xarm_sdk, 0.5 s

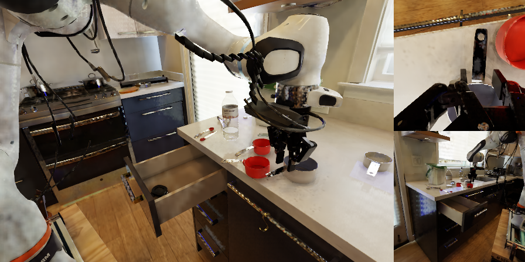R 545 -332 60, -3 1 -100, 42 91 0, 37. Camera 80 -479 372, 64 65 -41, 69 -72 -8
arm.set_servo_cartesian([544.7, -331.8, 59.6, -179.9, -1.7, 155.3])
arm.set_gripper_position(358)

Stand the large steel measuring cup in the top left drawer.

arm.set_servo_cartesian([547.0, -332.3, 38.5, -179.7, -0.5, 155.4])
arm.set_gripper_position(349)
